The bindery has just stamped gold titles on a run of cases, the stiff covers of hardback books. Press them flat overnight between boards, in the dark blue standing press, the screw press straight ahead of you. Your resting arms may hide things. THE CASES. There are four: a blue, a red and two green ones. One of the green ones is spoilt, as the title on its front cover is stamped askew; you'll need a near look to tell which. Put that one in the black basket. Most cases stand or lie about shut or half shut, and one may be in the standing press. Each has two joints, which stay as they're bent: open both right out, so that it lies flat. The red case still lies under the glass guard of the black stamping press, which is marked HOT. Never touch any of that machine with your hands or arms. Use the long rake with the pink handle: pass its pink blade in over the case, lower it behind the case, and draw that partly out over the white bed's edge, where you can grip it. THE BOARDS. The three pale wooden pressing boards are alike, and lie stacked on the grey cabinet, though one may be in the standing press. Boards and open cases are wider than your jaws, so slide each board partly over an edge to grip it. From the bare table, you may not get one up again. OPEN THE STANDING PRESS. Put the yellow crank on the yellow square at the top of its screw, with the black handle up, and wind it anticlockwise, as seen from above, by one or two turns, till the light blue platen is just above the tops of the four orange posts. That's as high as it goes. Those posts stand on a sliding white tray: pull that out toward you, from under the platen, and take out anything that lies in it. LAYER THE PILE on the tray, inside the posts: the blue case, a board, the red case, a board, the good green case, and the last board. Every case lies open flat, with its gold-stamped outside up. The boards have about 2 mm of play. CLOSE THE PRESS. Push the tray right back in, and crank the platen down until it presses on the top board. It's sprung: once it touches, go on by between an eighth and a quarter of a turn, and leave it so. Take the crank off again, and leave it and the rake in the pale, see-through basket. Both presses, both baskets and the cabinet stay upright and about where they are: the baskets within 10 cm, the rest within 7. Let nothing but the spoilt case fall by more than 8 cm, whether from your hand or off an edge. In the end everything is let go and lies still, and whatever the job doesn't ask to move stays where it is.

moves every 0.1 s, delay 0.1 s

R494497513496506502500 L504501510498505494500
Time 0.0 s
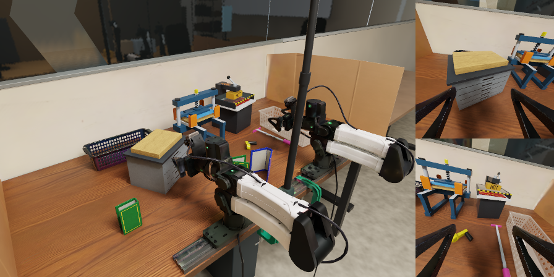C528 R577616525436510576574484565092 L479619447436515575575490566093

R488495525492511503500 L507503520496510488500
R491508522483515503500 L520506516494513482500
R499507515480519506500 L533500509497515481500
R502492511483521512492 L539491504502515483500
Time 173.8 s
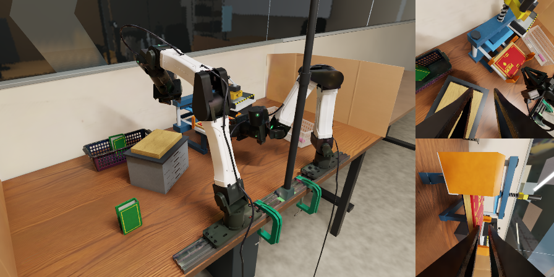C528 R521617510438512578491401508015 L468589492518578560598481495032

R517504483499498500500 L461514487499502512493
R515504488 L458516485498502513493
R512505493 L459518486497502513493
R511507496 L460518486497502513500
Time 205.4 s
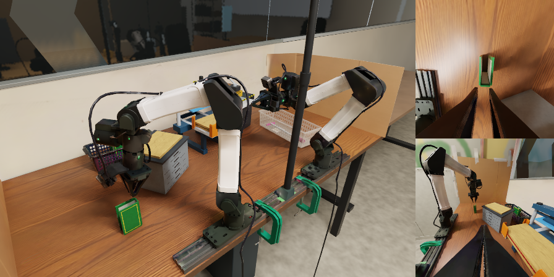C528 R544590492413500451451500587000 L444628404487599491431497572021

L505507492497498498500
L504506493497498499500
L502503496
L501501498
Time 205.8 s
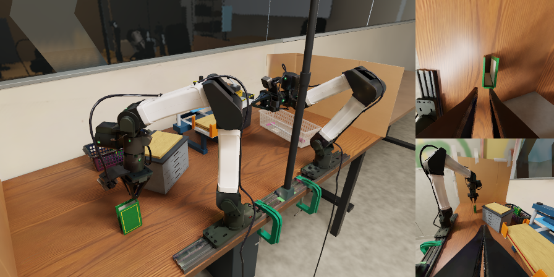C528 R544590492413500451451500587000 L445629402488599489430500572021

hold
hold
hold
hold
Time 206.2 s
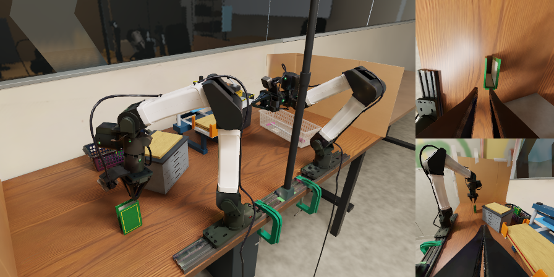C528 R544590492413500451451500587000 L445629402488599488430500571021

L495504500501502502500
L490508500501505503500
L492512498501505502500
L496516498500505499500
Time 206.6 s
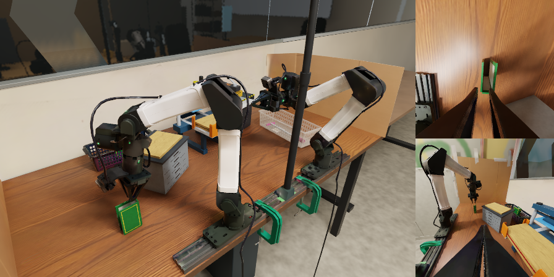C528 R544590492413500451451500587000 L442631401484598488430497571021

L500518499500504498500
L500516500501504498500
L501512499501503498500
L502510500501503498500
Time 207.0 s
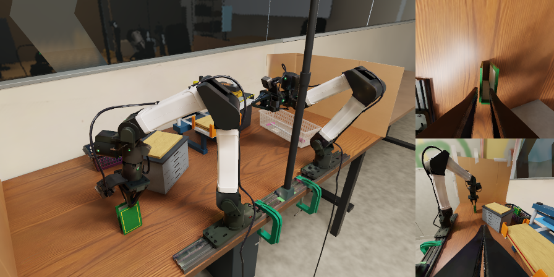C528 R544590492413500451451500587000 L442636401484598488431498573021

L503510500501503497500
L503510501501503497500
L503510501501503497500
L503509501501503497500
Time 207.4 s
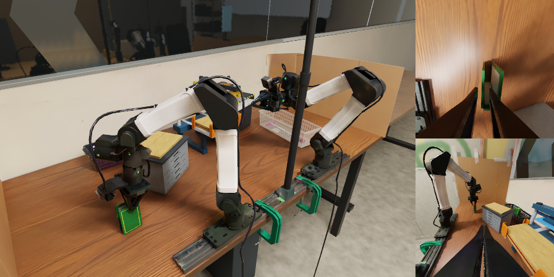C528 R544590492413500451451500587000 L442639400486598488432499573021

L502506501501502498500
L501503501
L501502501
L501502502
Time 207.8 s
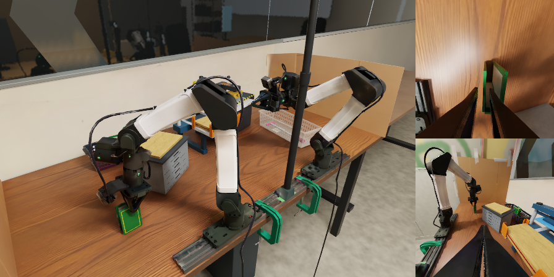C528 R544590492413500451451500587000 L443640400487598488432500573021

L500501502
L500501502
hold
hold
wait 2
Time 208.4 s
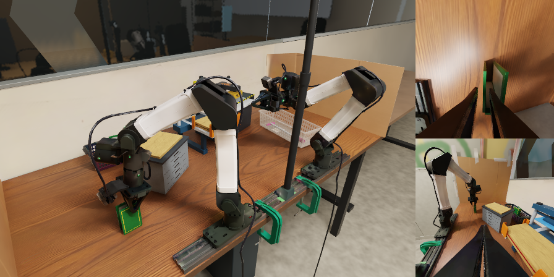C528 R544590492413500451451500587000 L443640400487599488433500574021

hold
hold
hold
R501499498501499500500 L503500499500500498479
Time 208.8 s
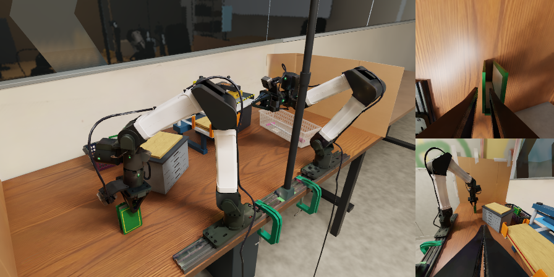C528 R544590492413500451451500587000 L443641400488599489433500574021

R502498496502498501500 L507500499500500496479
R492495489501491501500 L507485499500500496500
R483493483501485500500 L507470500499501497500
R483492485500486500500 L498470500
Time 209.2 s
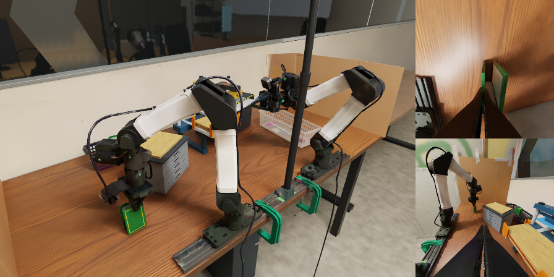C528 R543592491415500448448502585000 L446640400494599489433504574003

R484486480503488503500 L491462502501500505500
R485484474503488504500 L493454504502500505498
R487485479503490503500 L491459504502500506498
R491486490503495503500 L494457505503505510498
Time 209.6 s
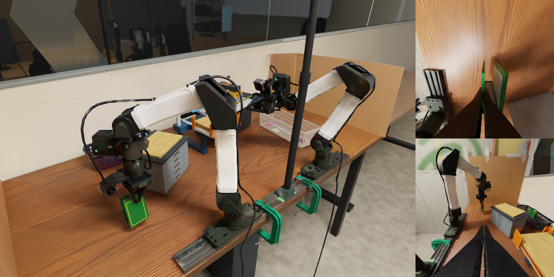C528 R538592485423500437437504577000 L447631400497599489433506574003

R495488496503498503500 L502453506504509510498
R496488497503498503500 L502457505504509510498
R496489497502498503500 L499461507505513514498
R496488497503498504500 L502469509505517516498
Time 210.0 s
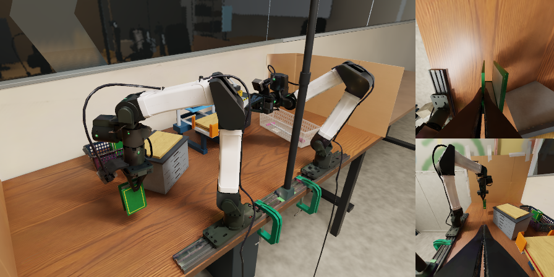C528 R537591484424501435435504576000 L447621402490599494438499579003

R497491498502499503500 L511472511506522515498
R498495499 L519476513506525514498
R499497499 L524482515505527511498
L524484517505528511498
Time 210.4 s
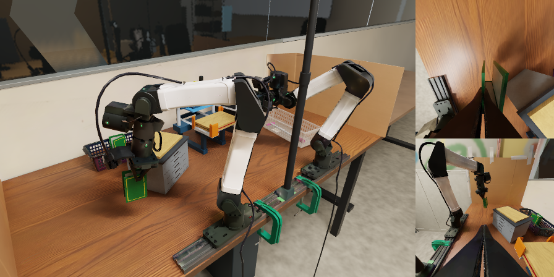C528 R536589483425500434434500575000 L451614404476597502456487589003

L525486518505528510498
L527486518505528509498
L527486519505528509498
L527487520505528510498
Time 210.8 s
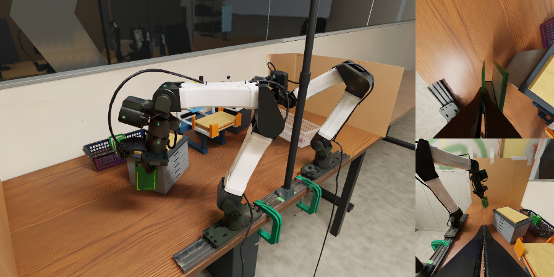C528 R536588483425500434434500575000 L459610408470594514482480596003

L525486521505527511498
L525486522505527512498
L524486522505527512498
L525486522505527513498
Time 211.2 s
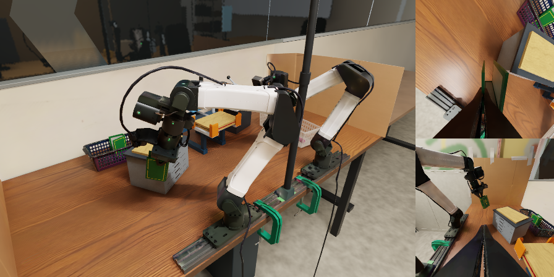C528 R536588483425500434434500575000 L466607413465590527510475596003

L524486523505527513498
L525486523505527513498
L523486524505527514498
L523486524505527515498
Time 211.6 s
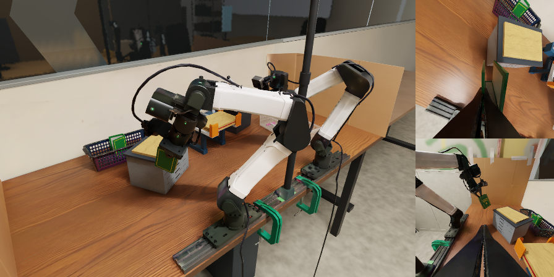C528 R536588483425500434434500575000 L472603418462584539536474590003

L523486524505527516498
L524485524505527516498
L525485525504527516498
L526485525505526516498
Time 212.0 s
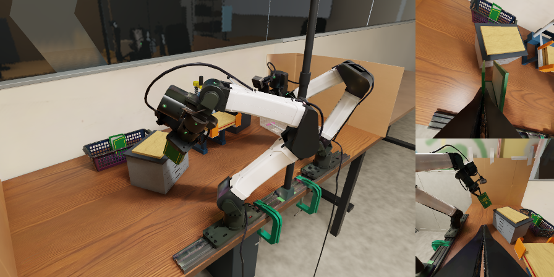C528 R536588483425500434434500575000 L478599423460576551560480578003

L525485524505525517498
L523484523505525518498
L524483523505525519498
L525484522505525519498
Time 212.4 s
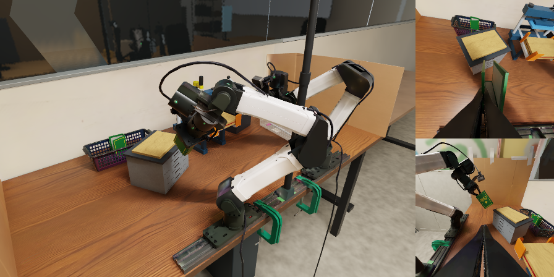C528 R536588483425500434434500575000 L484595429461568562579489561003

L527485521505525518498
L528486521506524518498
L528486520506524519498
L528487519505523519498
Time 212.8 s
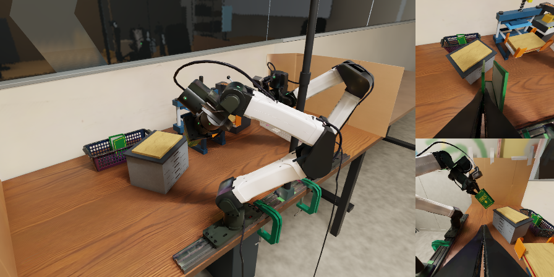C528 R536588483425500434434500575000 L490591434465559573591504541003

L525489516504520519498
L523491514503518518498
L523492512504517518498
L522492511504516518498
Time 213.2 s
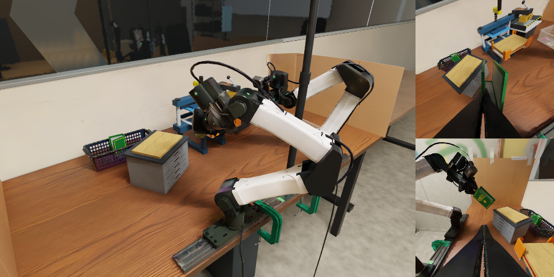C528 R536588483425500434434500575000 L497588440471548583595522520003

L523492511504516518498
L523492511505516517498
L521494510505514517498
L520495508505514517498
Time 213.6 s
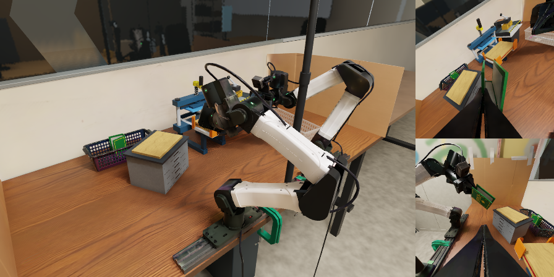C528 R536588483425500434434500575000 L504585445481538590592540502003

L520494507506513517498
L519494507507514518498
L521494507507515518498
L521495506507515519498
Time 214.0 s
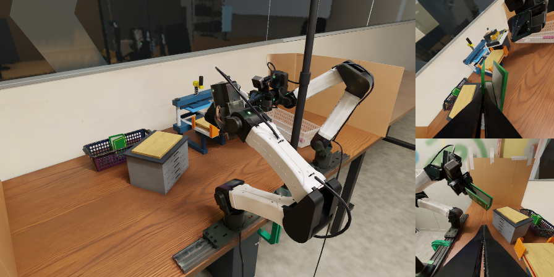C528 R536588483425500434434500575000 L511583449492529595582556489003

L523495505508516519498
L523495504509516519498
L521496503510516520498
L520497503510516520498
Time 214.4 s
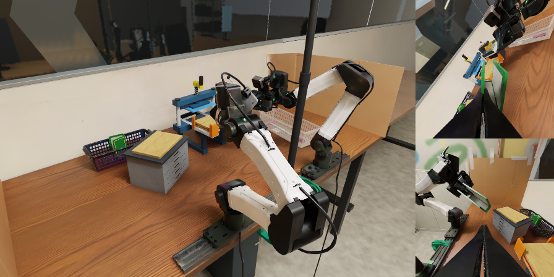C528 R536588483425500434434500575000 L518581452505521598567572481003

L521498502511517521498
L523497502511518521498
L523498501512518521498
L522498501512518521498
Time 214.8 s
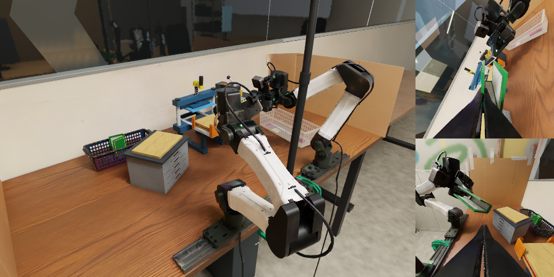C528 R536588483425500434434500575000 L521581455515512598548586482003

L520501500512517521498
L519501500513518521498
L516504501513517521498
L515506502512517520498
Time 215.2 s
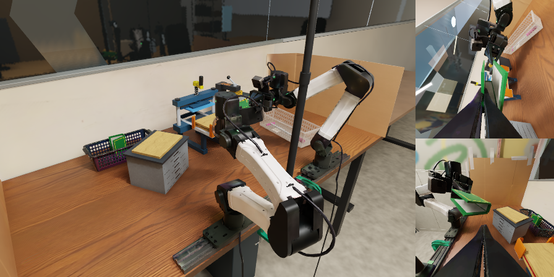C528 R536588483425500434434500575000 L525580456529503596525596490003

L512510503507514516498
L508512503504510511498
L505510502503507509498
L503508503503506507498
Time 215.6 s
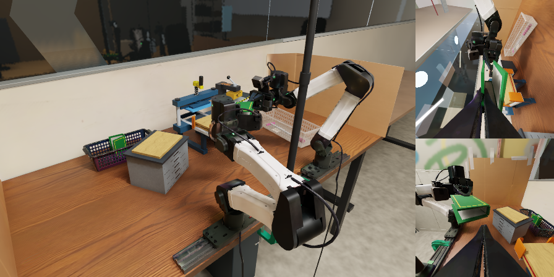C528 R536588483425500434434500575000 L527582458539500592508600497003

L502508503502505506498
L503507501501504504498
L503504499500503502498
L503501499
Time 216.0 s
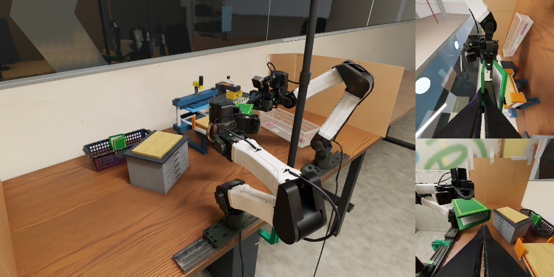C528 R536588483425500434434500575000 L527584459543500590502600499003

L502501499
L502501499
L502500499
hold
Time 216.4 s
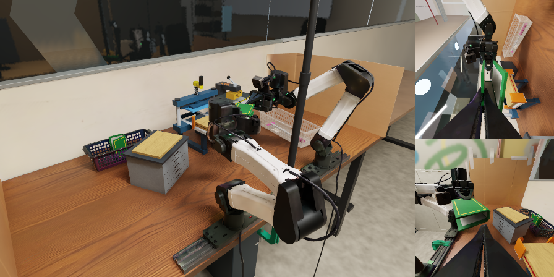C528 R536588483425500434434500575000 L528584459543500590501600499003

hold
hold
hold
R498501498499503498500
R495502496498505497500
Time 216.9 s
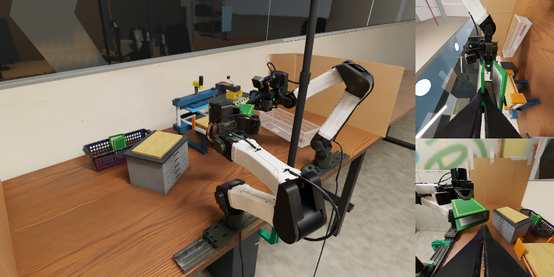C528 R536588483425500434434501575000 L528584459544500590501600499003

R495499493499506499500
R496496491501506501500
R497498490501505501500
R498502490500504500500
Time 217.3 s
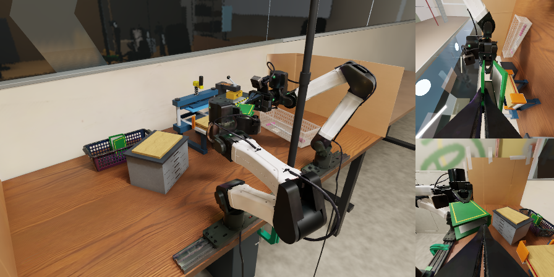C528 R534587480423500436436501577000 L528584459544500590501600499003

R498504491500503500500
R498505490500503501500
R499508486
R500511483 L503501499
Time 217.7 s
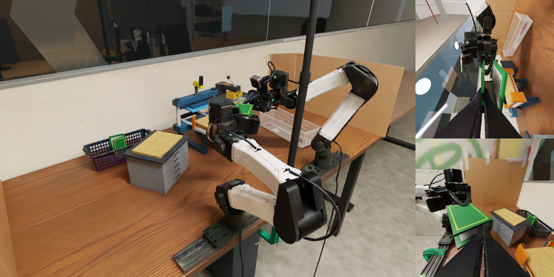C528 R532586479420499440440499580000 L527584459542500591501600499003

R503510482500496499500 L503500499
R506509481500494498500 L505500498
R500517483500492498500 L507499498500504500498
R494525485500492499500 L507499498500504500498
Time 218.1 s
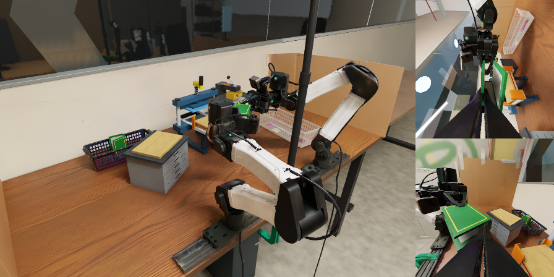C528 R530587479416498445445498584000 L526585460540501592501600499003

R484527488499491496500 L508499497500505500498
R479529489496491492500 L510499496501506500498
R475517498497494493500 L508498497501504500498
R472507504498496495500 L505496498501503500498
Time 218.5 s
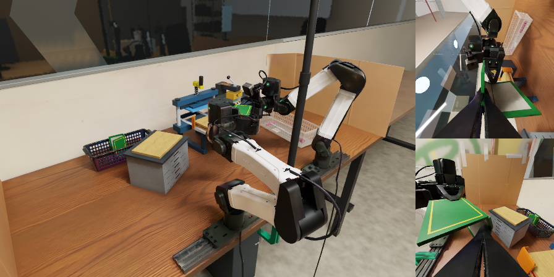C528 R524594477421500439439501579000 L526585459541501591502600498003

R473493507499498498500 L503497498
R475485507 L502497499
R477475506501499501500 L500498499
R479469506501499503500
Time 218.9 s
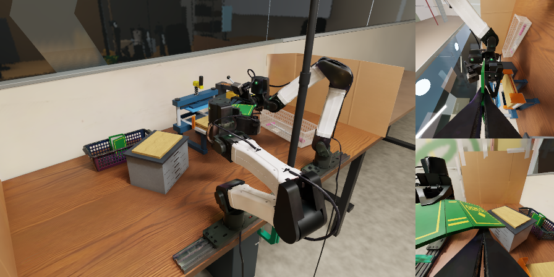C528 R515592479422502437437504578000 L528585459544501590501600499003

R486477504502499503500
R493485502
R497490500 L500503501
R498491499501500503500 L500503501
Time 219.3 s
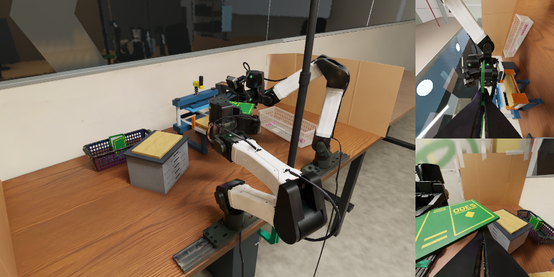C528 R511588480423502437437504577000 L528584459544499590500600501003

R498491499501500503500 L499503501
R498491499 L498502501
R498491499 L499502501
R499492499 L499503501
R499494499 L499504501
R500495499 L499504501
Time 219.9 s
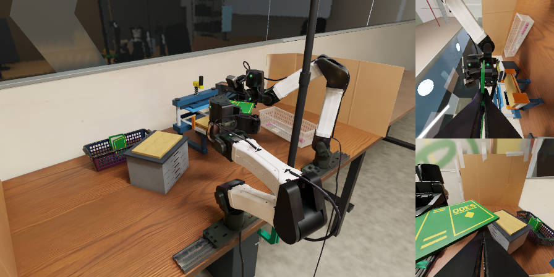C528 R511587480423501437437503577000 L528583459544499590500600501003

R500496499 L500505501
R500496500 L500504501
R500496500 L500505501
R500496499 L500504501
R500497500 L499504501
R500497500 L499504501
R500497500 L500505501
R500497500 L500504501
R501497500 L500504501
R501497500 L500504501
R501497500 L500504501
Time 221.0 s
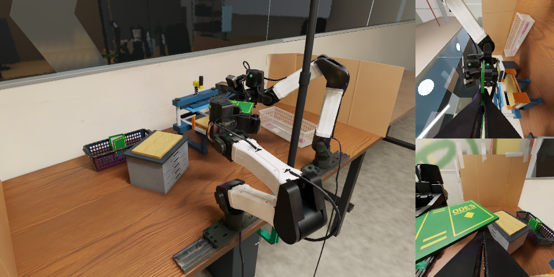C528 R511586480422501437437502578000 L528583459543499590500600502003

R501497500 L500504501
R501498500 L500504501
R500498500 L500504501
L500504501
L500505501
L500505501
L500505501
R513504507500498500500 L500505501
R525509514500496500500 L500505501
R525510513500496499500 L499505501
R530521515497497494500 L498505501
R535530517495498489500 L497503502
